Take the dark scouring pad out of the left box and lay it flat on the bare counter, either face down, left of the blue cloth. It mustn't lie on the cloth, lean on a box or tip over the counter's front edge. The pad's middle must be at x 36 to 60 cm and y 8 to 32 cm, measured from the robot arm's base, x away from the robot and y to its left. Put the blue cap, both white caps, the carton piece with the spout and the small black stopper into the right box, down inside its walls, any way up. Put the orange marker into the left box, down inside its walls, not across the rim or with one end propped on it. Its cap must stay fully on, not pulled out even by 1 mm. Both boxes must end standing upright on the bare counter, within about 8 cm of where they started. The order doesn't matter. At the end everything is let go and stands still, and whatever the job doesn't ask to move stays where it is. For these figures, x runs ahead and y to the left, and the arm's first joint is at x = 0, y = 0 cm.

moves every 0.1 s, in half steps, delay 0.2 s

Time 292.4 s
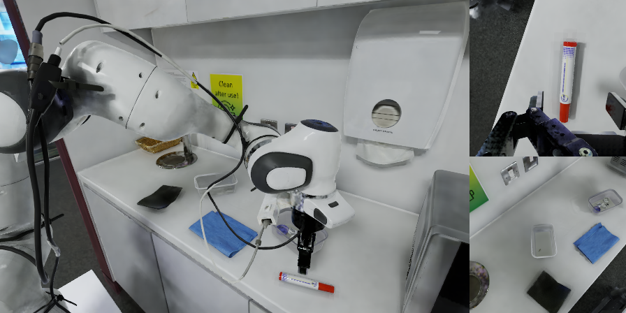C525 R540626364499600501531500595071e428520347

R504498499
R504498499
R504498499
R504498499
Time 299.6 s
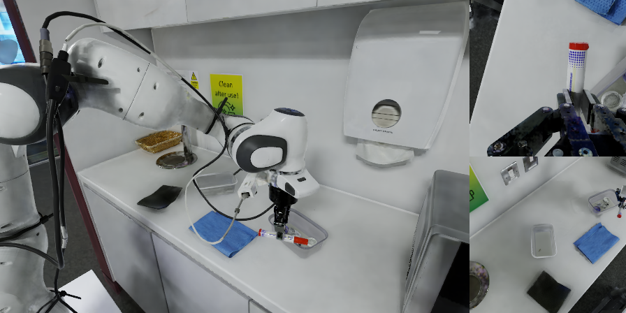C525 R528625388498600499530502595017e424519351

R446496570503498494490
R455496556503498494490
R454496558503498494490
R452496561503498494490
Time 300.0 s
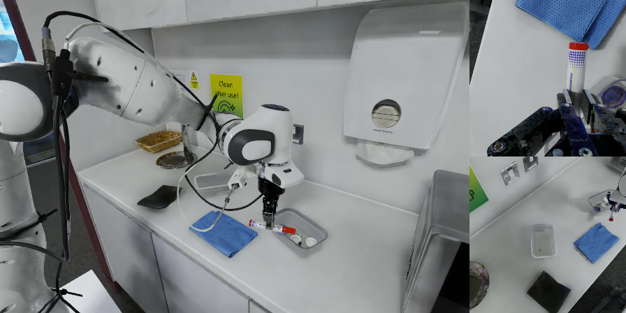C525 R523625397498600499529502596017e422518352

R448496571505498497490
R457496556
R456496558
R454496561503498496490
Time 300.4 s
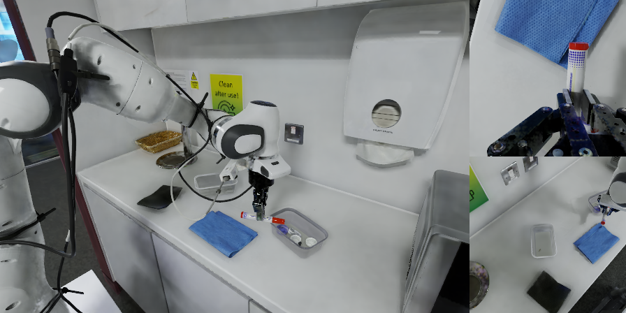C525 R516625409498600498527502596017e420518354

R448494573503498496490
R458494560503498494490
R460494562503498494490
R461492565505498495490
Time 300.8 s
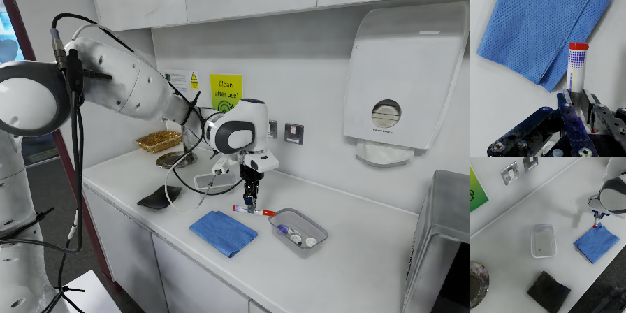C525 R510626419498600498526502596017e419518356

R458492574
R466492559
R465494565
R467496570503498496490
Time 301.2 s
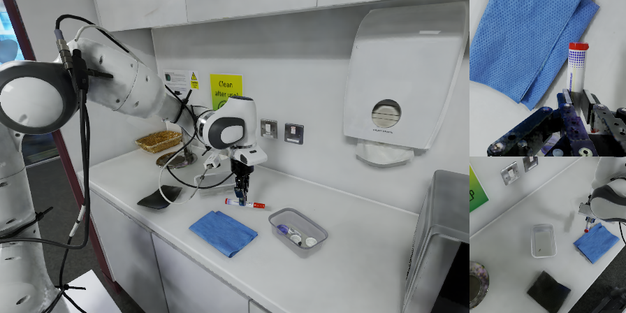C525 R504625428499600499525502597017e417518358

R463498581
R471500566
R471502570
R470504572502498500490
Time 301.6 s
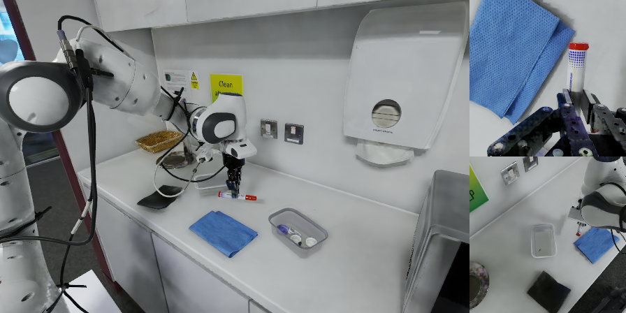C525 R497624438500600499524501597017e416519360

R464502583
R471502566
R469502570
R466502572500498500490
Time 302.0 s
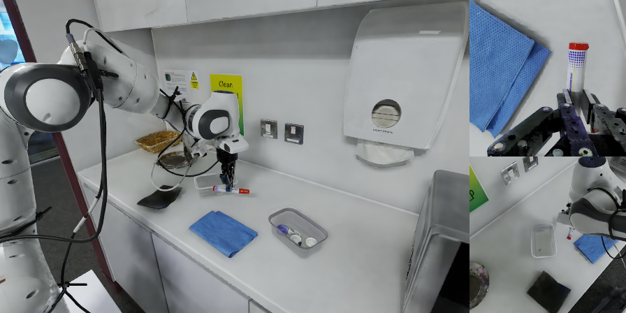C525 R492624448500600500523500597017e416520363

R460502583
R469502566
R467502570
R469502570500498502490
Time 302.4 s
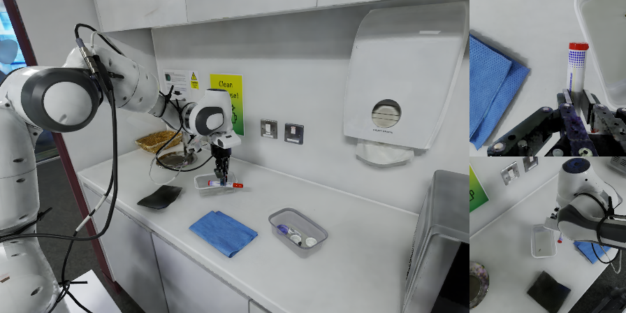C525 R486624458501600500522500598017e417522367

R469502570
R471502566
R476502559
R482502548
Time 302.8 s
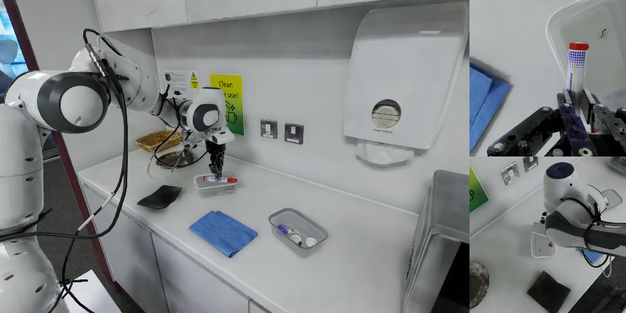C525 R481624468501600500521500598017e418524371

R485502540
R486500534
R487500528500498502490
R488500526
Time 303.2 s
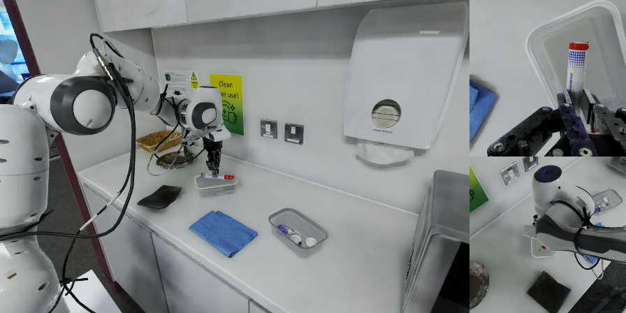C525 R478624474500600500521500598017e418526375

R488500526
R488500526
R490502523
R493502517
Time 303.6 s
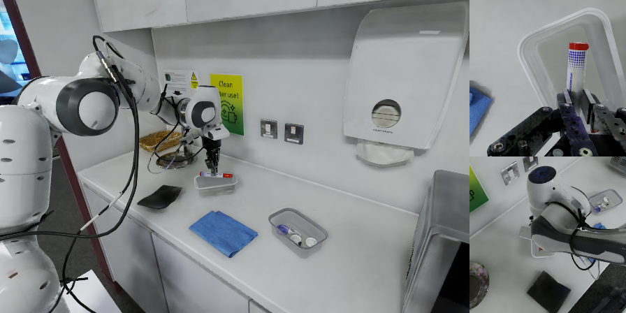C525 R477624477500600499520501598017e419527376

R494502513
R494500509
R494500509
R495500507
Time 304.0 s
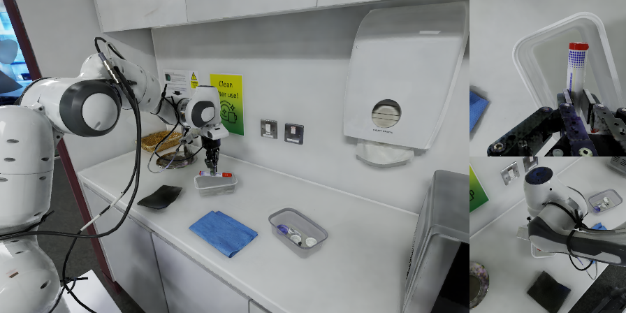C525 R476625478500600499520501598017e419528377

R495500507
R497500506
R499500504
hold
hold
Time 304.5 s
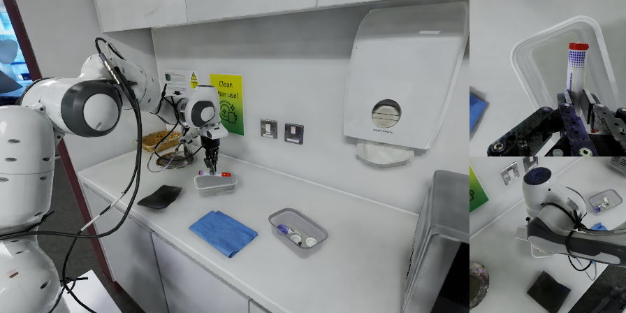C525 R475624479500600499520501598017e419528378

hold
hold
hold
hold
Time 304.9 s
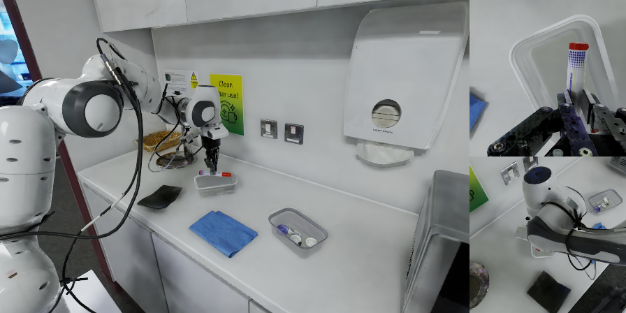C525 R476624479500600500520500598017e420528378

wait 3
R498514500
R498528500
R498540500
R498548500
R500556502
R500558502
